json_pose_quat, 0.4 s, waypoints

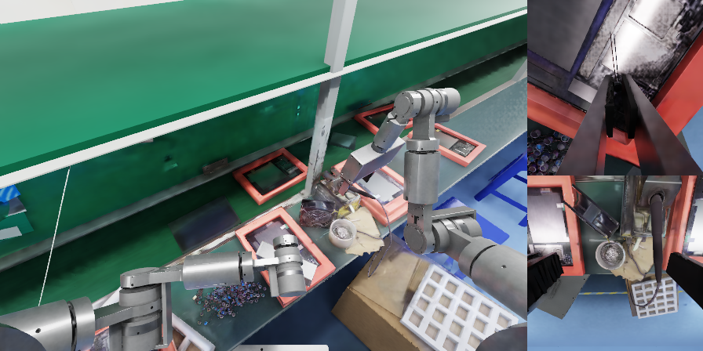R 577 -285 267, 12 8 -99, 54 -84 0, 96. L 396 -79 29, 16 -9 -98, -45 -89 0, 7. Base. Camera 61 0 842, 69 0 -72, 0 -100 1
{"right": {"position": [0.577, -0.285, 0.267], "rotation": [0.021, -0.957, -0.281, -0.069], "gripper": 0.096}, "left": {"position": [0.396, -0.079, 0.029], "rotation": [0.023, 0.969, -0.230, 0.090], "gripper": 0.007}, "base": [0.000, 0.000, 0.000]}

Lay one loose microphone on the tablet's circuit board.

{"left": {"position": [0.397, -0.079, 0.029], "rotation": [0.022, 0.969, -0.229, 0.093], "gripper": 0.022}}
